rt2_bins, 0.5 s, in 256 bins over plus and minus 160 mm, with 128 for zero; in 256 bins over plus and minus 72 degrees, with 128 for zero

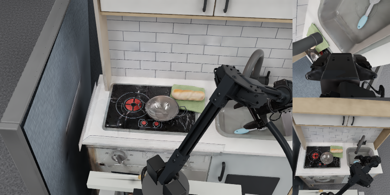R 272 -197 129, 23 62 -75, -59 -52 -61, 56. Camera -405 -10 900, 68 9 -73, 12 -99 -1

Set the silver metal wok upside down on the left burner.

0 133 174 129 144 107 137 1
